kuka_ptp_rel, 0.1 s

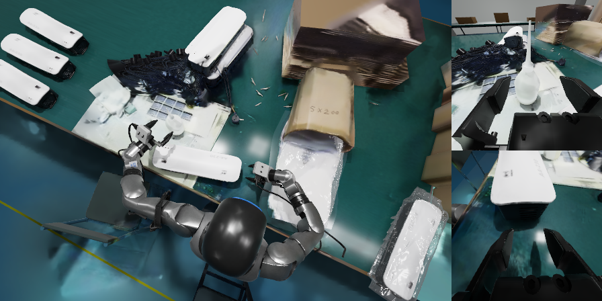R joints -59 -39 62 15 35 5 50, 255 21 49, -13 80 -59, 99 16 0, 48. L joints 19 86 -7 37 -100 -26 -50, 255 416 147, 95 -20 -22, -20 -98 1, 81. Camera 72 48 917, 25 12 -96, 42 -91 0

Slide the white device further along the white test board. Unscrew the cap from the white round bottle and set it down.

R: PTP_REL {A1 0.22, A2 0.52, A3 0.13, A4 1.08, A5 -0.34, A6 -0.78, A7 0.15}
R: GRIP(49.1)
L: PTP_REL {A1 1.48, A2 -1.72, A3 4.30, A4 -1.14, A5 3.17, A6 1.69, A7 1.72}
L: GRIP(81.8)
